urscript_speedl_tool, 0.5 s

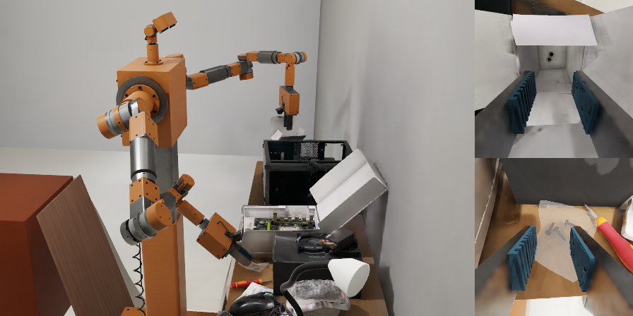R 28 826 1376, 77 62 -18, -15 -11 -98, 29. L 219 649 2191, 0 100 1, -19 -1 98, 34. Camera 862, 0 34 94, 100 0 0

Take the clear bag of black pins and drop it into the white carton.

speedl(in_tool([-0.002, 0.042, -0.005, 0.00, -0.42, -0.48]), a=5) # right
rq_move(178) # right
speedl(in_tool([0.000, 0.000, 0.000, 0.00, 0.00, 0.00]), a=5) # left
rq_move(158) # left
